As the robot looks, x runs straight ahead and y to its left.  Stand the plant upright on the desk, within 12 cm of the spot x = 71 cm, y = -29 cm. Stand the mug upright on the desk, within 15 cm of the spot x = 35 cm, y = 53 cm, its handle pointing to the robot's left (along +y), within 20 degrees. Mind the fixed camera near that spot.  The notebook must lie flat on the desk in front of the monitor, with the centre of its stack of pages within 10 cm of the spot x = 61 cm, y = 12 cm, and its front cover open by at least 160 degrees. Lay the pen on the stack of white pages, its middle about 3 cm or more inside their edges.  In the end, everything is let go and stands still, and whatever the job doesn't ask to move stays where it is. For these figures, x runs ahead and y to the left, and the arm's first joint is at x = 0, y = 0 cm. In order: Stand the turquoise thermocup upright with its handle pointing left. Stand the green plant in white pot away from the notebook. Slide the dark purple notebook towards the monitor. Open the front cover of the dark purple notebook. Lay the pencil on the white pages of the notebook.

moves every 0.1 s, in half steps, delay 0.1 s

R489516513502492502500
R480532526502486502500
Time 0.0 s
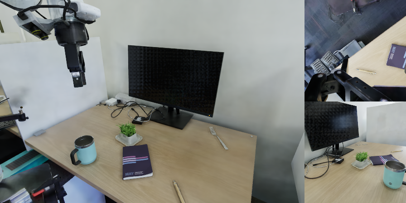C524 R449543364509597476472526593089e349477308

R461560553506472504492
R446582572507462507492
R433600587509454509489
R428608590511450509495
R426612594511448511490
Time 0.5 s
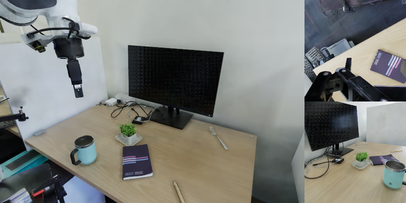C524 R441555375509598480455522586077e350476305

R426614594511446511495
R426614594511446511490
R426614596511446511495
R426614596511446513489
R426614596511446513494
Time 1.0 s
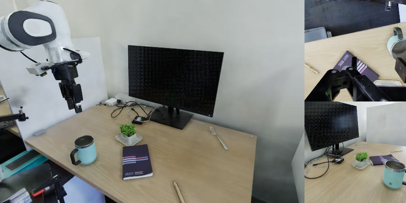C524 R427576393508599489428514568064e357474306

R428616598511446513490
R427616600509448513495
R430612597509450513492
R432606593509452513495
R445586578507460513494
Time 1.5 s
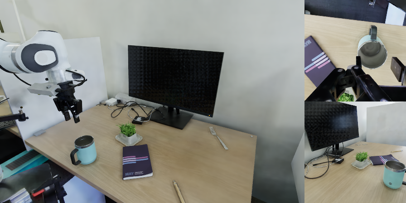C524 R414596410505600497409506541050e369470318

R457568565505468510500
R474538548503480508500
R487516535504488504500
R496502526504494502500
R498496520504496502500
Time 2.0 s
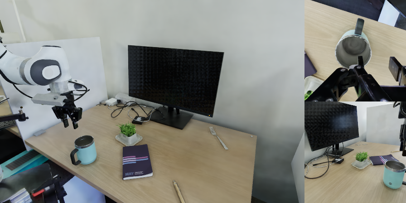C524 R407608417501600498404501526046e377469330

R499494516
R499494514
R499496512
R497498508
R498500504
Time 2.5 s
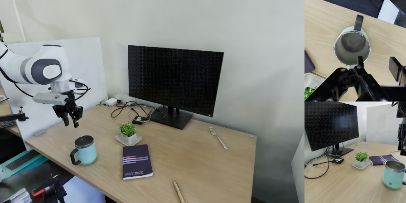C524 R407607419500600499403500525046e377469331

hold
hold
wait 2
R503526506
R507552515
R509590517
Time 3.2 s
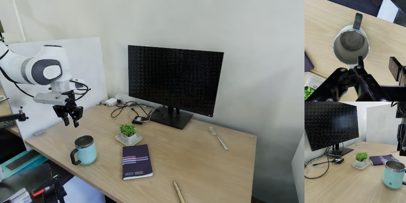C524 R407608420499600500403499525046e379470333

R513618517
R513622511
R511614507
R512592505
R514572505498506500500
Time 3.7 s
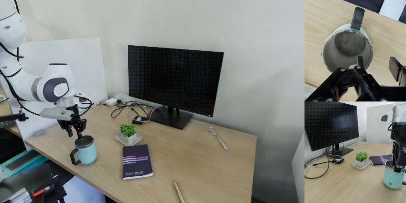C524 R407624422499600500403499523046e388473347

R514544505500506498460
R512522503500506498460
R510506503500504496460
R508498501500504496468
R508496499500504496478
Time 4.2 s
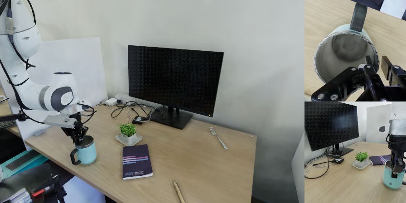C524 R407634423498600500403498523017e395477355

R508498497500504496488
R506498497498504498494
R504500494498502498494
R504500494498502500494
R502500494
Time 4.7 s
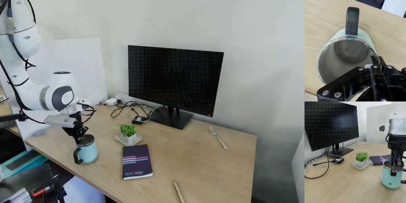C524 R408633423500600500403499525006e395477355

R502500494
R500500494
R500500494
R500500494
R500500494
R500500496
R500500496
R500500496
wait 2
R498478504500508500495
R495456510500516500495
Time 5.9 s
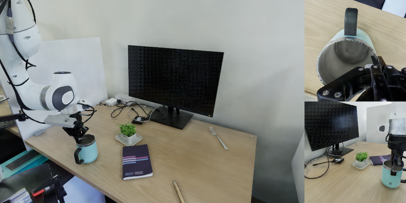C524 R408633423500600500403500526006e395477355

R490434527500538500495
R486414553502558496495
R480414575504572494495
R475422588504580494495
R468446598504582496495
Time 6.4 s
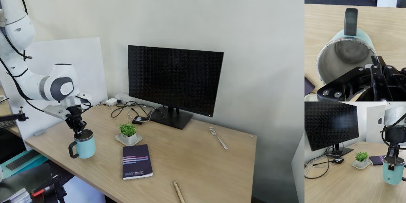C524 R408626426499600498413500550005e391475351

R467466606504584498495
R467482612504584498495
R468496616504584500495
R472502616502582498495
R476506614502580498495
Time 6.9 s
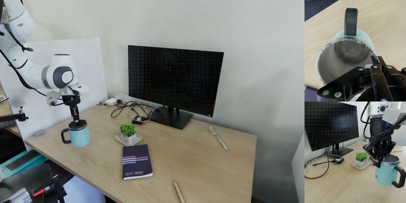C524 R402619441499600499452500588005e390476354

R481504607500580498495
R484504601500582498495
R484502595500582496495
R484500593502584496495
R480500591502584496495
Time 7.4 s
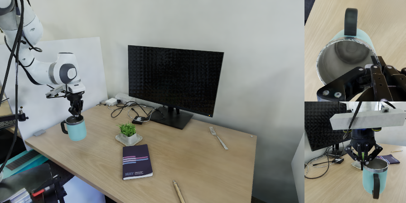C524 R398619458499600499509501600005e391482365

R481500589502584498495
R479500589502584498495
R479500589502584500495
R477504588502584500495
R477508586502586500495
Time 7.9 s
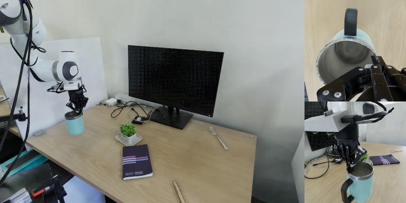C524 R395620470500600499559501581005e389487373

R477526588502560498495
R477540588502534498495
R477552582502516500495
R482556575502508500495
R487550557
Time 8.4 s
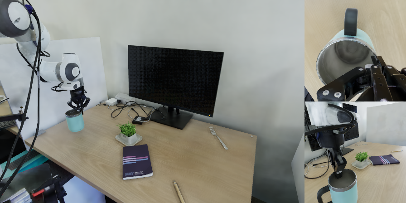C524 R392624480500600499580500560005e387494381

R490540545
R491532535
R491526531
R492514527
R492506527506502499495
